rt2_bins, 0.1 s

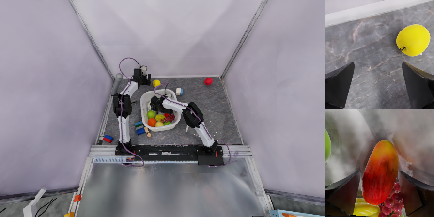R 327 -8 32, 43 -32 -84, -27 -94 22, 69. L 607 206 113, 77 -19 -60, -23 -97 1, 84. Camera -165 11 957, 49 3 -87, 1 -100 -3

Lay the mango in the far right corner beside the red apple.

0 128 128 128 128 128 128 48 128 128 128 128 128 128 0
